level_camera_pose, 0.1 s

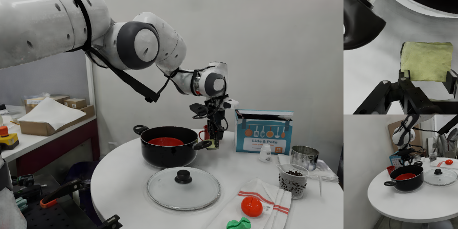R 184 378 907, -1 100 -3, -19 3 98, 48. Camera 440, 0 26 96, 100 0 0
R546594477499600497481503598048

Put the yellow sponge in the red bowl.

R544576476497600494480505598008
